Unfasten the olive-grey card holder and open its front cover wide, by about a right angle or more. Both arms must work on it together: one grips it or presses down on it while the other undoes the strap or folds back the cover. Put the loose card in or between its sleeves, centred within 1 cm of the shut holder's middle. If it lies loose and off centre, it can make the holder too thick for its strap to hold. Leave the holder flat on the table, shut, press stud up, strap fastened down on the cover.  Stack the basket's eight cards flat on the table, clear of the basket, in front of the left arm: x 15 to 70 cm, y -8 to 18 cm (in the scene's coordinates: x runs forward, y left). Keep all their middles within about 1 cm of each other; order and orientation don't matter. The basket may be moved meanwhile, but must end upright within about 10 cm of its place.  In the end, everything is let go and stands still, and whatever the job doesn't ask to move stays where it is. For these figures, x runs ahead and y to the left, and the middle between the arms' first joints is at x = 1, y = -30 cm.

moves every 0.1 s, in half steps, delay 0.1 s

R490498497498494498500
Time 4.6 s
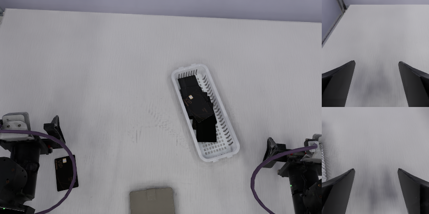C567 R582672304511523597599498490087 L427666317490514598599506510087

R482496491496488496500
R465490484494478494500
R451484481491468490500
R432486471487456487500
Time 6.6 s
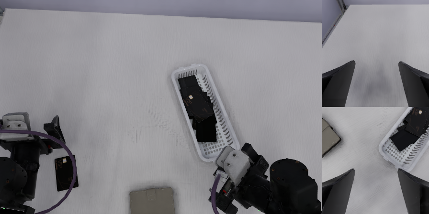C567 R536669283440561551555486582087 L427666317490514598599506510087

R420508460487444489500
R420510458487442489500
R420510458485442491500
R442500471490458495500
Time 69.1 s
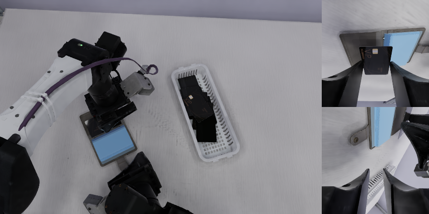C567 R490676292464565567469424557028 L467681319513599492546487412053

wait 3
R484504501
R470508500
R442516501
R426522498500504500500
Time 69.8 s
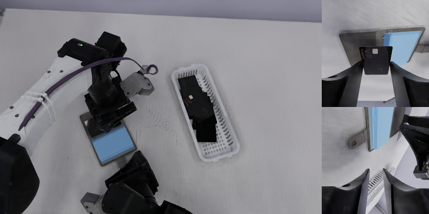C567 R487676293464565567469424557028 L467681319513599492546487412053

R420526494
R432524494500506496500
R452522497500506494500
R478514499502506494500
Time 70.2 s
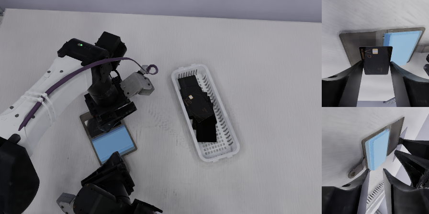C567 R473680294462564566471424557028 L467681319513599492546487412053

R496516498502506494500 L502504498494500498500
R506520498502504492500 L504510496488502495500
R504526500502504494500 L504516494482502493500
R502528502502504494500 L503526488476502491500
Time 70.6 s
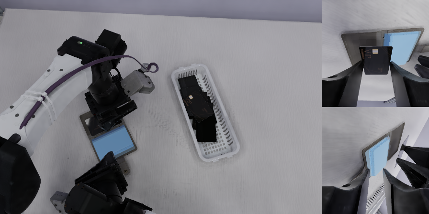C567 R471682294463565567471424558028 L468680320514599492546486412053

R502518504 L501526484478502493500
R502512502 L497518486484500495500
R504518500502502496500 L495512488488500497500
R506522498500502496500 L496508492492500496500
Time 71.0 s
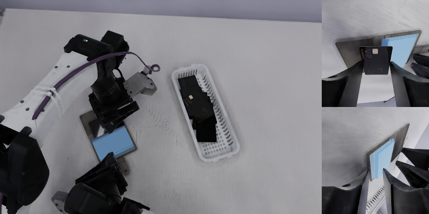C567 R470684294465565567470424558028 L469683319516598484544479413053

R508526498498500494500 L496510494494498496500
R508524498498500494500 L496514492494498498500
R506524500498500494500 L496518492494498498500
R504524502498500494500 L494520492494498498500
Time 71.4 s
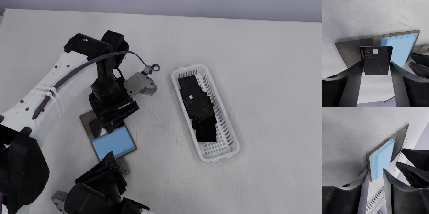C567 R470685295465565567471424558028 L469683319516597484544479413053

R504524504498500494500 L494522492494498498500
R504522500498498494500 L494522492494498498500
R506522498498498494500 L496522494494498498500
R506520496498498494500 L496520494494498498500
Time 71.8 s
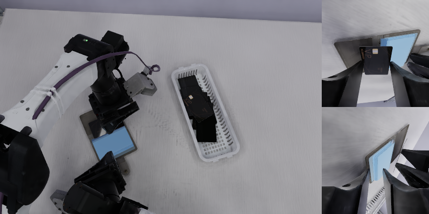C567 R470685295465565568471424558028 L469683319516597484544478413053

R506520496498498494500 L496520494494498498500
R506520496498498494500 L496520494494498498500
R506520496496498494500 L496520496494498498500
R506512498 L496518496
R506512498 L496514496
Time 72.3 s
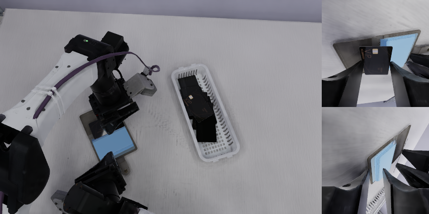C567 R470686295465565568470424558027 L469684318516597482544477413053

R508510498 L498506498
R506510498
R506510498
R506510498
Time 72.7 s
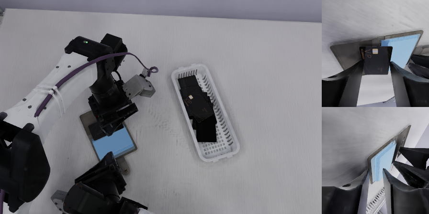C567 R470686295465565568470424558027 L468686318517597481544475414053

R506510498
R506510498
R506510498
R506510498 L498498502
R506510498 L496500502
R506510498 L494500504502498500500
R506508498 L492502504
R506510498 L494504504
R506508498 L494506500
R506508498 L498508500
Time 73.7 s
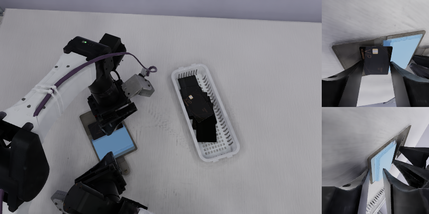C567 R470686295465565568470424558027 L467686319517597481545476414053

R506508498 L498510498
R506510498 L498506500
R506508498 L498506500
R506510498 L496506498
R506508498 L498506498
R506508498 L498506498
R506510498 L498506498
R506510498 L496506498
R506508498 L496504498
R506510498 L498504498
R506510498 L498504498
R506510498 L498504498
R506508498 L496504498
R506508498 L498504496498498500514
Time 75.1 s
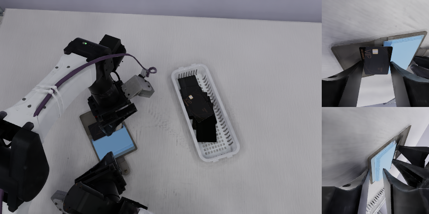C567 R470686295465565568470424558027 L467687318517597481545476414053

R506510498 L502502494
R506510498 L502502492
R506510498 L500504496502500504494
R506508498 L500504496504500504494
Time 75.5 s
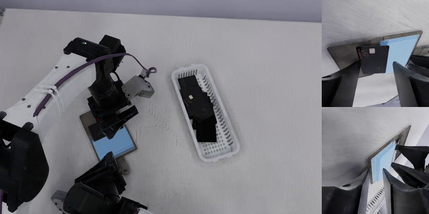C567 R470686295465565568470424558027 L468687317519596480545473415064

R506510498 L502504492502500504495
R506510498 L503502488
R506510498 L503502488
R506508498 L505500484
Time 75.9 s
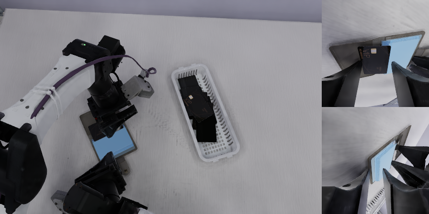C567 R470686295465565568470424558027 L468687318519597482544475414059

R506508498 L507500482
R506510498 L507500484
R506510498 L505500484
R506510498 L505500484
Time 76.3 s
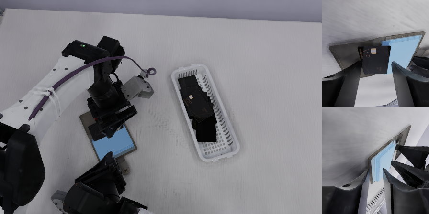C567 R470686295465565568470424558027 L468687318519597483544476414059

R506508498 L507500484
R506510498 L507500484
R506510498 L507500484
R506508498 L505500484
R506510498 L505500484
R506510498 L509496480496498504505
R506508498 L511490477496498504505
R506510498 L513488471
R506510498 L512488469
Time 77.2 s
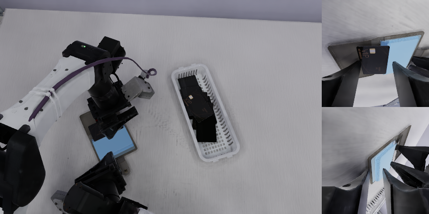C567 R470686295465565568470424558027 L468687317518597483544476414063

R506510498 L514486465
R506508498 L516484461494498502500
R506510498 L518484457494498502500
R506510498 L517482451492500500500
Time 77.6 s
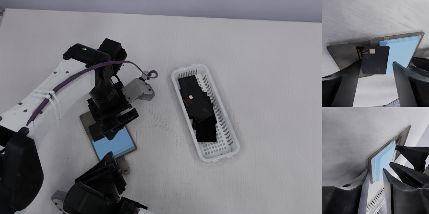C567 R470686295465565568470424558027 L468687317518597485544479413064

R506510498 L519480447490500501500
R506510498 L521480443488500501500
R506510498 L519482445488500501500
R506508498 L521482441486500501500
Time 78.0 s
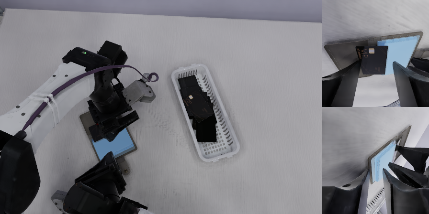C567 R470686295465565568470424558027 L468687316517598488544481412064

R506510498 L523482437484502501500
R506510498 L523484437484500501500
R506510498 L523484437484500501500
R506510498 L523484437484500501500
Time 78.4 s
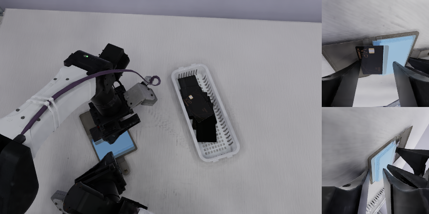C567 R470686295465565567470424558027 L469686314517598488543482412064

R506510498 L521486443484500501500
R506510498 L517484451486500501500
R506510498 L512480463490498499500
R506510498 L512480463490498499500
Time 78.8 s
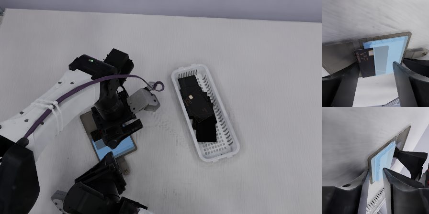C567 R470686295465565567470424558027 L470687311516598486542480411064

R506508498 L512480463490498499500
R506510498 L512480463488498499500
R506510498 L510482467490498499500
R506510498 L505482480494498498500
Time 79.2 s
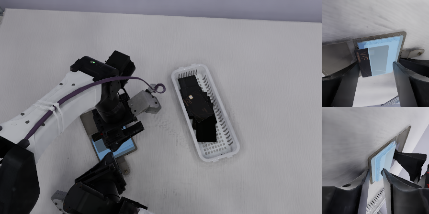C567 R470686295465565567470424558027 L471687309516597484542478412064

R506508498 L505484480494498498500
R506508498 L503484482494498498500
R506508498 L501488486
R506508500 L494496500
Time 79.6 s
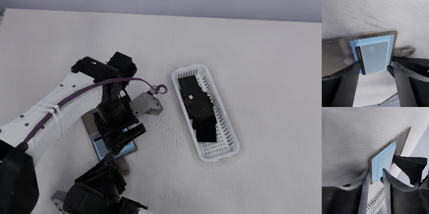C567 R470686295465565567469424558027 L473685306518597481542475413064

R506508500 L492502506
R506508500 L490504509
R506508500 L490504509
R506508500 L490504509
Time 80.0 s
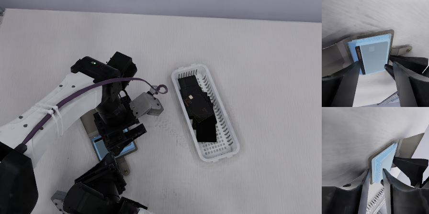C567 R470686295465565567469424558027 L473684305518596480542474413064

R506508500 L492504508
R506508500 L492504508
R506508500 L494504506
R506508500 L494504506
R506508498 L494504506
R506508500 L494504506
R506508500 L496504506
R506508500 L496504506
R506508498 L496504506
R506508498 L496504504
R506508500 L498504504
R506508498 L498504504
R506508500 L498504504
R506508500 L498502504
R508508500 L498502504
R508508500 L498502504
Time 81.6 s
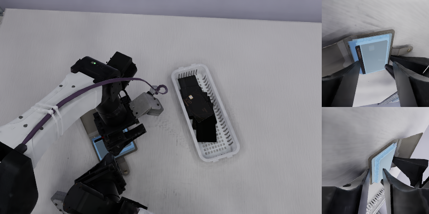C567 R469686295465566567468424557027 L473684305518597481542475413064

R508508500
R508508500
R508508500 L498498504
R508508500 L498494504500496500500
R508508500 L498490506
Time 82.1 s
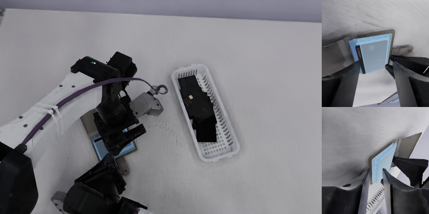C567 R469686295465566567468425557027 L473684306517597481542475413064

R508508500 L498486506500492500500
R508508500 L489466521501490488500
R508508500 L480450535501490474500
R508508500 L471444556502488466500
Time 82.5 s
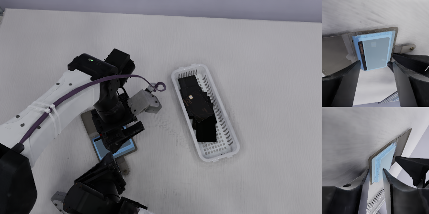C567 R469686295465566567468425557027 L471682307517597482543476413064

R508508500 L477444567506488458500
R508508500 L495454564506492458500
R508508500 L511474550504498462506
R508508500 L520488541500500466506
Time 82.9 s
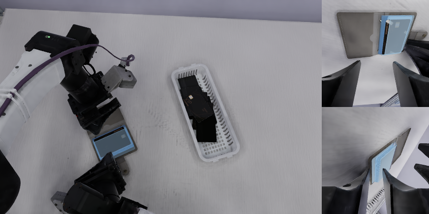C567 R469686295465566567468425557027 L460675318529595487548474416065

R508508500 L524498533498500470505
R508508500 L526496531501498472500
R508508500 L524494529501498474500
R508508500 L521492527503496476500
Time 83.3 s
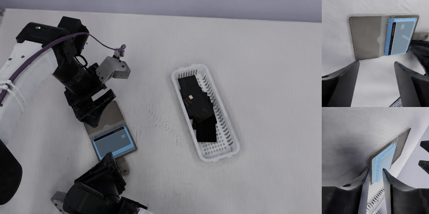C567 R469686295465566567468425557027 L459675322535593486545470416070

R508508500 L523492527503498476500
R508508500 L523494523503498476500
R508508500 L525492525503496476500
R508508500 L525492523503496478500
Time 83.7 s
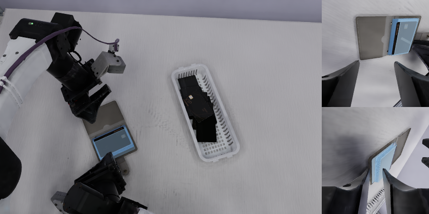C567 R469686295465566567468425557027 L458675325539591487545469416070

R508508500 L529492519501498480500
R508508500 L531494514501498482500
R508508500 L531494512501498484500
R508508500 L530496508501498484500
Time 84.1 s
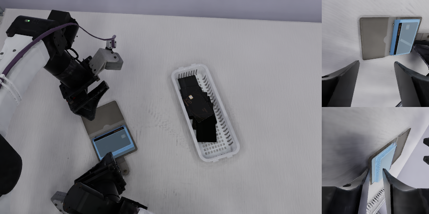C567 R469686295465566567468425557027 L457674326541590487545468416070

R508508500 L531494510503498484500
R508508500 L529496511503498484500
R508508500 L523496511503498488500
R508508500 L516498509504498492500
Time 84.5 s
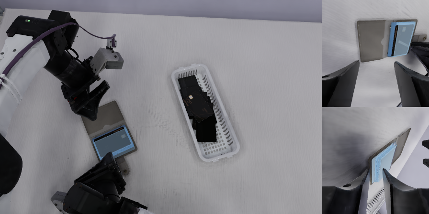C567 R469686295465566567468425557027 L459674326545589486543465417070

R508508500 L510500507
R508508500 L504500506
R508508500
R508508500
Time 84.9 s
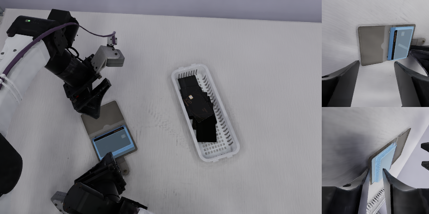C567 R469686295465566567468425557027 L461674327548587488543465416070

R508508500
R508508500
R508508500
R508508500
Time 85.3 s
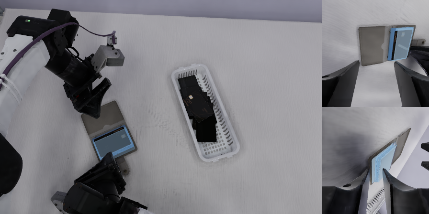C567 R469686295465566567468425557027 L461674328548587488543465417070

R508508500
R508508500
R508508500
R508508500
R508508500
R508508500
R508508500
R508508500 L494508500
R508508500 L490516505498502502500
R508508500 L488524507
R508508500 L487530511500504500500
R508508500 L485538513
R508508500 L485542515502506500500
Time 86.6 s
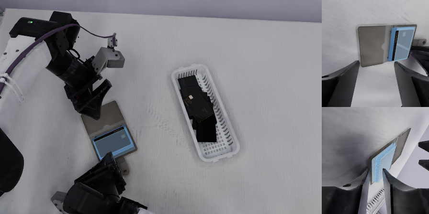C567 R469686295465566567468425557027 L461676327547587487543464417070

R508508500 L489552513502506500500
R508508500 L493560510502506500500
R508508500 L492550496
R508508500 L489538489
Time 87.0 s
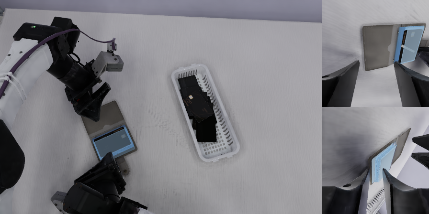C567 R469686295465566567468425557027 L459682328547587486543463417070

R508508500 L495520484506504500500
R508508500 L501506482508502500500
R508508500 L507506474
R508508500 L508504468
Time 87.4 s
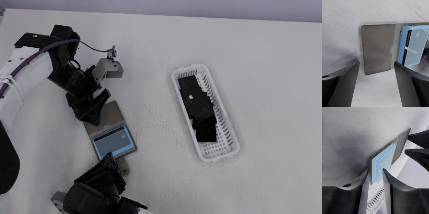C567 R469686295465566567468425557027 L459685326548587489542466416070

R508508500 L510502465
R508508500 L514502463
R508508500 L514492465494502502500
R508508500 L514484469494502502500
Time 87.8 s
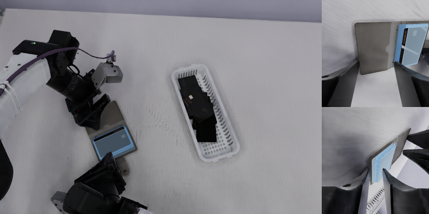C567 R469686295465566567468425557027 L459685324548587491542468415070

R508508500 L516470465492502502500
R508508500 L518456461492502500500
R508508500 L522444453492500500500
R508508500 L527434443492500498500
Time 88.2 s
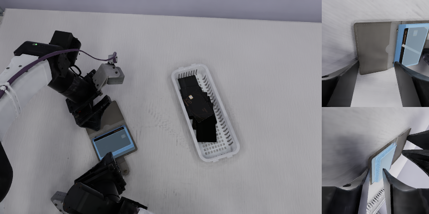C567 R469686295465566567468425557027 L459685323546588491542470415070

R508508500 L530428430490500499500
R508508500 L536432422486500497500
R508508500 L540440414477498487500
R508508500 L538444418475494479495
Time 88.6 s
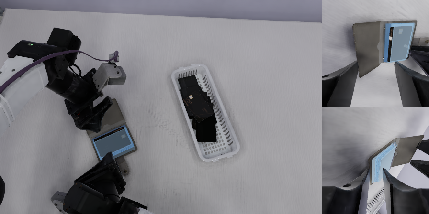C567 R469686295465566567468425557027 L462677318546589492542471414071

R508508500 L532448430476490471489
R508508500 L535446436482488467490
R515496487500504500500 L537454438484488463491
R523484475 L537464442484486461495
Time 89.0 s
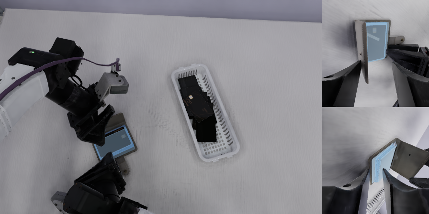C567 R469686295465566567468425557027 L466674307553583483542457420060

R530472462502506502500 L538480454486486459495
R538462452502506502500 L534492464488486459500
R540458454502506502509 L529498482490486458500
R534452456504504504509 L524498495492486458500
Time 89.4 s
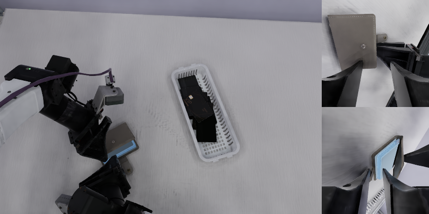C567 R473686292466567566468426559028 L469675297566572477540441429055

R534448464506504506515 L521490517498488466490
R534446468506504506509 L518488529503492476490
R530444470508502508515 L516490545503496484475
R529446472509502510509 L513496555501498488481
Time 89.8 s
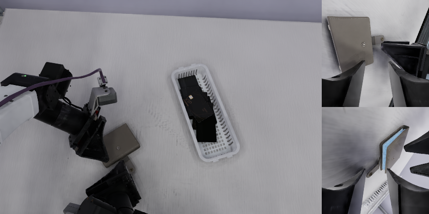C567 R479685287469569565467428561044 L470676298574564479536436433043

R517454483511502511506 L516502577501498490460
R506466492511502511500 L516506585499500490472
R494466500511502513500 L515502563500500492483
R492476504511502513500 L512502533498500492500
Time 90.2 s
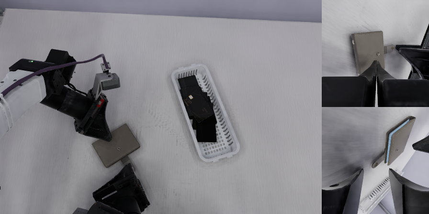C567 R483684285469570565466428561051 L472679310575563481536436432000

R492488506511502513500 L504498504498500492500
R491496511509502512500 L504496500498500492500
R489504513507500510500 L504500502498500492500
R485506519507500510500 L504506502498500492500
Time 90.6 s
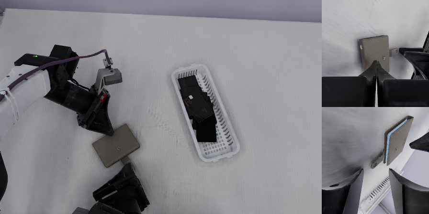C567 R483684286468568566467427560051 L472680312575563481536436432000

R483510523504500508500 L504512502498500492500
R481510527502500506500 L504516502500500492500
R481510529 L506518502500500492500
R483508527 L500526502502502496500
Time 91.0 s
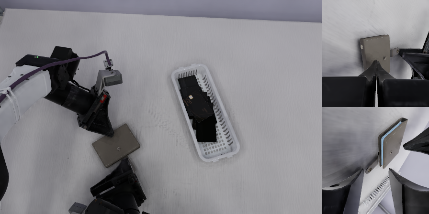C567 R481684289467565569469424557051 L472681311575563480536435433000

R485504525 L496534504502502500500
R489486521 L490540505502504504500
R491472516500500502500 L486544505504504506500
R493470512 L486542505504506508500
